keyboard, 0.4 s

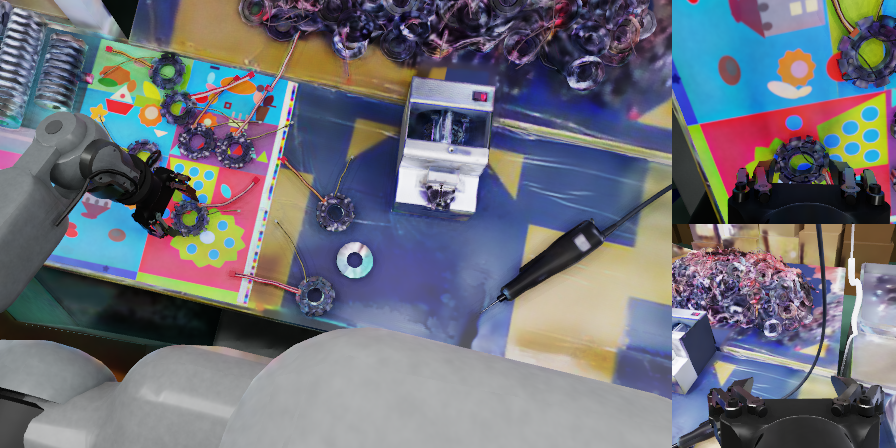R 505 864 75, -9 57 82, 99 0 11, 89. L -245 1116 220, 28 95 -11, 38 0 92, 60. Camera 1133, 0 98 18, 100 0 0

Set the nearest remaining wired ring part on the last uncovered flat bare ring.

L> d1 r31 w1 x14
